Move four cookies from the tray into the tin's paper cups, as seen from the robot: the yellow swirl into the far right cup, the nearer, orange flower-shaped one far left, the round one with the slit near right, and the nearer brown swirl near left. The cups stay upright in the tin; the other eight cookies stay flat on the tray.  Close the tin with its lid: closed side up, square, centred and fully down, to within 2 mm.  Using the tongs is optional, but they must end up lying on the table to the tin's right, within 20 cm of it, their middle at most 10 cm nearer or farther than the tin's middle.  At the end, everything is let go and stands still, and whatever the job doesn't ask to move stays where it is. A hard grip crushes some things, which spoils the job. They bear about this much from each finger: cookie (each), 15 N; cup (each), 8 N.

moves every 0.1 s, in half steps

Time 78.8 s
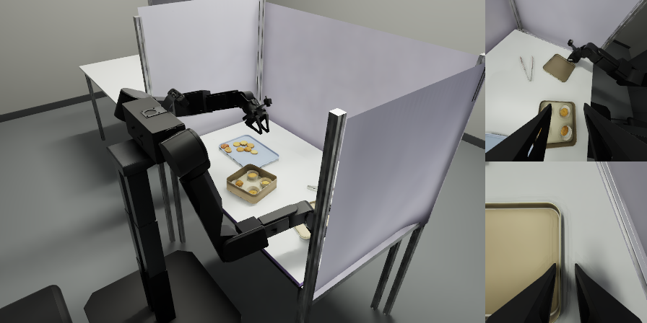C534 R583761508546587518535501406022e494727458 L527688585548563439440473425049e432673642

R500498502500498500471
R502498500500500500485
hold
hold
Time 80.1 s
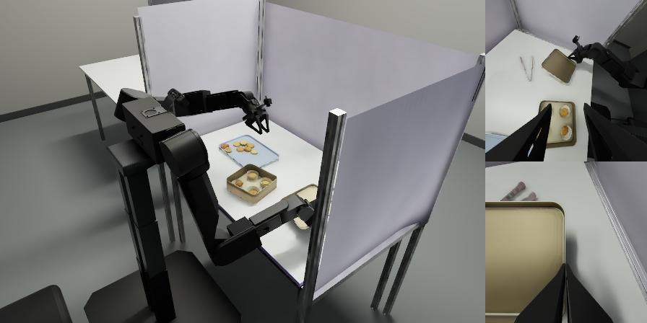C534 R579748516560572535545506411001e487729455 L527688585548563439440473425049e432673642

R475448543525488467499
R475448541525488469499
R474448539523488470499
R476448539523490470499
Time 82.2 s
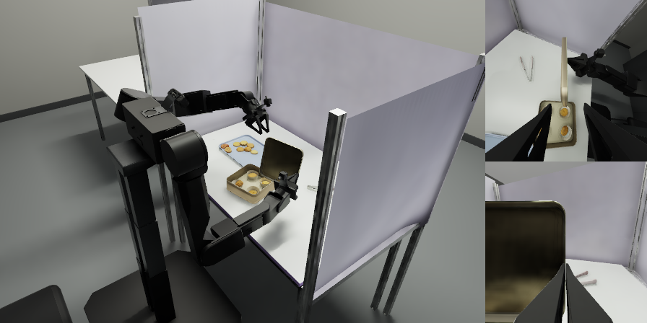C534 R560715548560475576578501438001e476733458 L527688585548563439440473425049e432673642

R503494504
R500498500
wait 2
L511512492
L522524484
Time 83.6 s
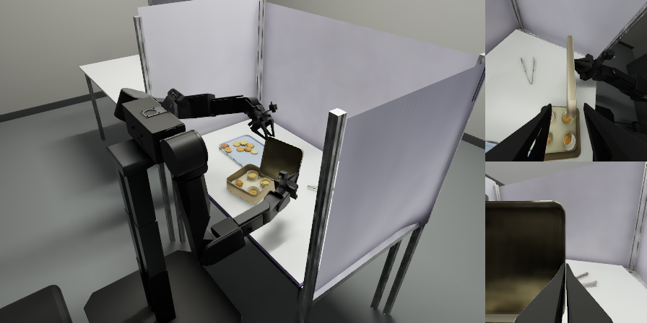C534 R560715549560475576578501438001e476733459 L533693582550563441441475423049e438676639

L506522475
L505524473
L503518479
L499514482
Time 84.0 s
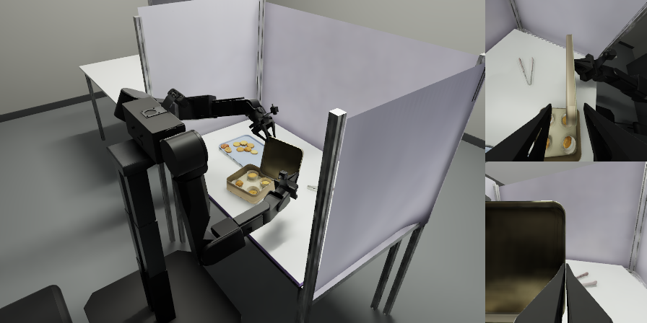C534 R560715549560475576578501438001e476733459 L534695580549563440441474424049e439676638

L499512484
L499512484
L499512484
L498510488
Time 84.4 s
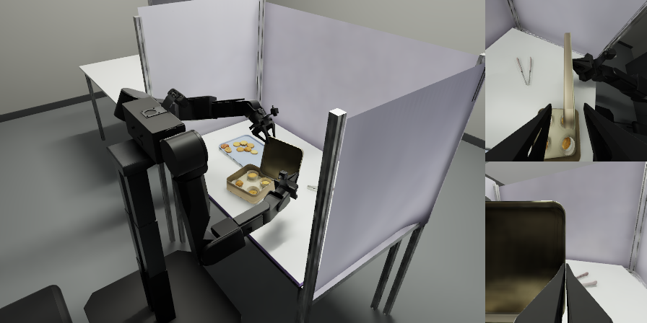C534 R560715549560475576578501438001e476733459 L534696579549563440440474424049e439677637

L499504496
hold
hold
L500500498500500500460
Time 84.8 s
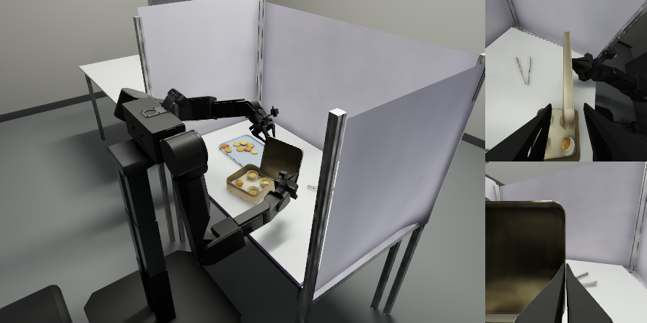C534 R560715549560475576578501438001e476733459 L534696579548563439440474424042e439677637

L500500498500500498460
L500500498500502498465
L500500498500502500485
L500500498500500500488
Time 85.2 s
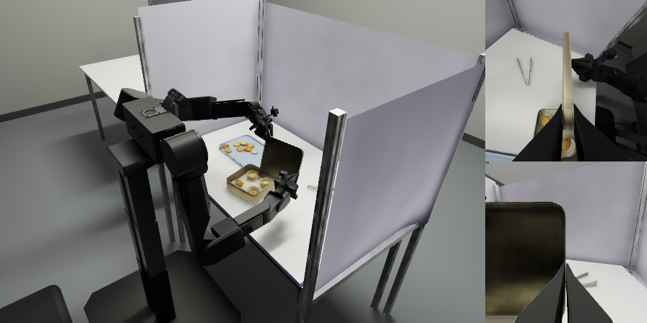C534 R560715549560475576578501438001e476733459 L534696579549563440440474424013e439677637

L500500498500500500488
L499498496500502500488
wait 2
R500500500500500500523
R500500500500500500523
R500500500500500500517
L501498506
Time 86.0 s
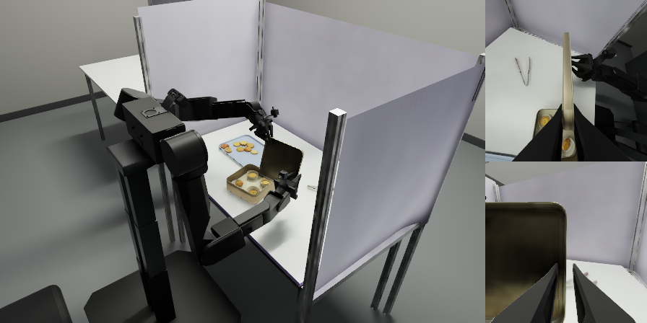C534 R560715549560475576578501438023e476733459 L534696578548563439439474425013e440677637

L501498506
L501498506
L501498506
R493498493 L501500506
R487496484 L501500504
R469490463 L499500504502498498490
R458488442 L496502503
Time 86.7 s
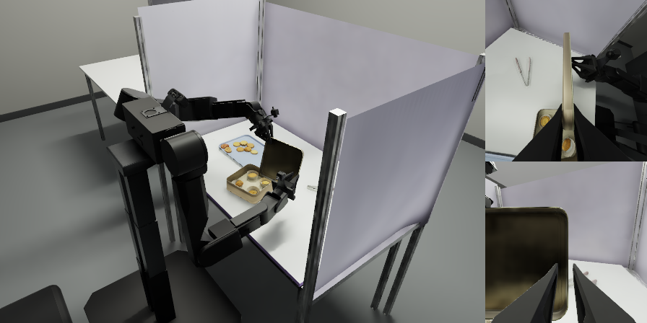C534 R556714545560474575578502438023e473733456 L534697578549563440440474425013e440677637

R468490453 L496500501
R487492460494502503500 L484506501511502492490
R497494460493506507500 L474512504522502484490
R518496473489510508500 L462516501525506479490
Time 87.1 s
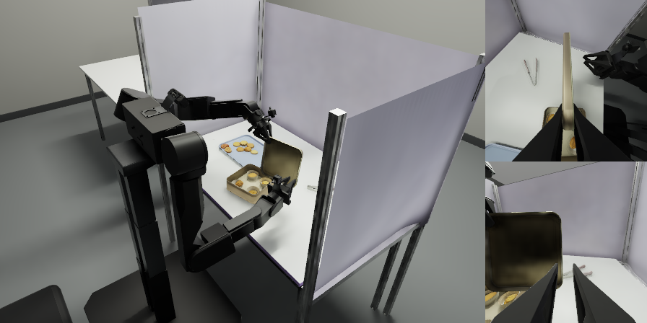C534 R554715538564481575576504436023e467732451 L533698580554565447439488422013e437677639

R537514492485512517500 L457520495529508479490
R552510505487512518500 L454518494531506478490
R559502510491512516500 L454516494528506477490
R559512510489514518500 L452516492528508477490
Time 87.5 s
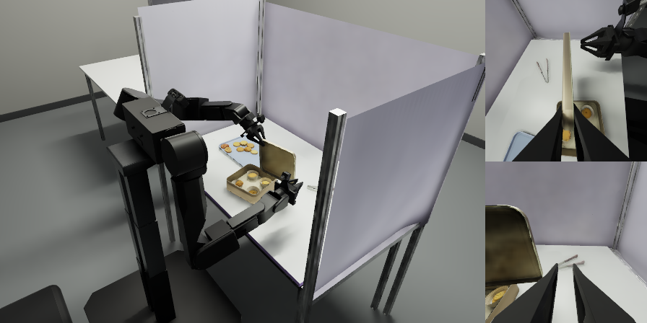C534 R563718539571499570570506429023e471733455 L526701582565566462438517424013e429679641

R557526511488514522500 L452520494528508477490
R557522513487514520500 L454516492528508477490e456522506
R557520514487514520500 L454518492529506479490e458524503
R556522517487512520500 L454516490527508479490
